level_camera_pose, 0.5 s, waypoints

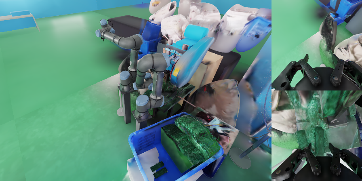R 214 1103 1232, 29 94 18, 53 0 -85, 67. L -387 673 1797, -6 88 48, 100 3 8, 87. Camera 1151, 0 66 75, 100 0 0
R554776558529594518553500415067 L403668699494588548600503508087

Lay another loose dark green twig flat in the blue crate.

R552782558530594517550500413067 L403668699494588548600502508087
